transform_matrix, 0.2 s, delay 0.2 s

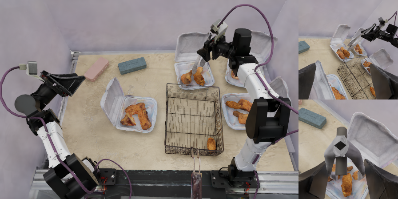R 521 -186 273, 70 66 -27, 70 -71 6, 57. L 292 316 377, 80 -59 13, -54 -62 57, 87. Camera -157 3 986, 50 6 -87, 3 -100 -5
right matrix: 0.154 0.697 0.700 0.521 0.228 -0.714 0.661 -0.186 0.961 0.058 -0.269 0.273; gripper: 0.057
left matrix: 0.256 -0.544 0.799 0.292 0.524 -0.617 -0.587 0.316 0.813 0.569 0.127 0.377; gripper: 0.087

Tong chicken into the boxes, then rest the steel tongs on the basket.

right matrix: 0.164 0.700 0.695 0.516 0.228 -0.713 0.663 -0.186 0.960 0.050 -0.276 0.286; gripper: 0.054
left matrix: 0.255 -0.544 0.800 0.292 0.523 -0.618 -0.587 0.316 0.813 0.568 0.127 0.377; gripper: 0.088
